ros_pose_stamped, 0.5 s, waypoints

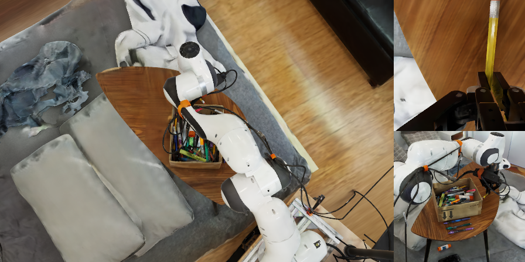R 691 -265 39, -3 0 -100, 16 99 -1, 7. Camera 298 149 1503, 17 -19 -97, -74 -67 0
pose: {position: {x: 0.6909, y: -0.2646, z: 0.0390}, orientation: {x: -0.081, y: -0.997, z: 0.002, w: 0.017}}
gripper: {position: 0.0066}

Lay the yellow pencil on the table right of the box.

pose: {position: {x: 0.6955, y: -0.2717, z: 0.0165}, orientation: {x: -0.085, y: -0.996, z: 0.000, w: 0.003}}
gripper: {position: 0.0020}
